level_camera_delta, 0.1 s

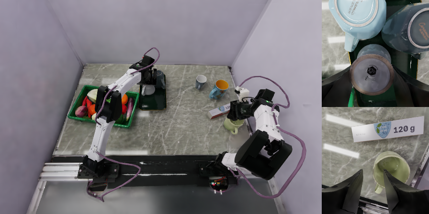R 407 732 395, -23 81 54, 96 8 28, 44. L -70 780 652, 8 82 57, 100 -4 -7, 73. Camera 863, 2 86 51, 100 -2 0

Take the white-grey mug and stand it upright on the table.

R464477510495503522506 L503448491505497477459
